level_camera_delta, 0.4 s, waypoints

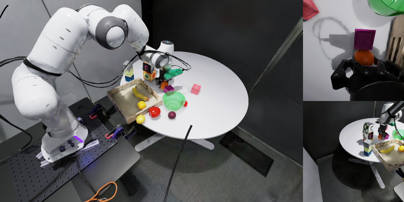R 89 729 807, -1 100 0, -85 0 -52, 68. Camera 758, 0 75 67, 100 0 0

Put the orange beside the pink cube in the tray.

R472459502498506501459
